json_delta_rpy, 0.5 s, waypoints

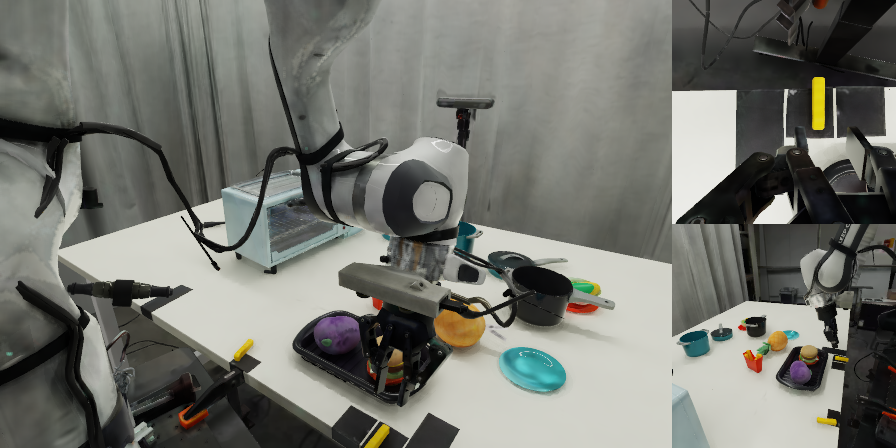R 359 -89 73, -33 -9 -94, -22 97 -2, 35. Camera 40 -375 494, 58 73 -37, 78 -63 -2

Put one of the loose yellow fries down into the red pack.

{"arm": {"position": {"x": -10.1, "y": -0.1, "z": -47.9}, "rotation": {"roll": 0.8, "pitch": 0.3, "yaw": 0.0}}}
